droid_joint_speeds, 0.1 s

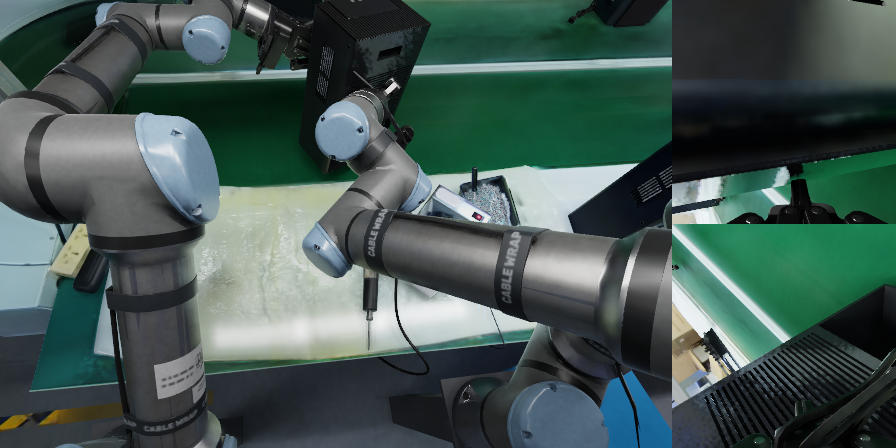R joints -44 -103 -118 -24 35 182, 632 -184 223, 75 -39 -53, -15 67 -72, 1. L joints -94 -141 -53 -77 30 174, 779 -97 209, -7 -86 -50, -7 50 -86, 0. Camera 77 0 753, 44 -10 -89, -11 -99 5

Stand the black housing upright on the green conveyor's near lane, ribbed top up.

[-0.02, -0.16, 0.06, 0.02, -0.17, 0.02, 1.00, -0.01, -0.23, 0.29, -0.18, -0.17, 0.23, 1.00]
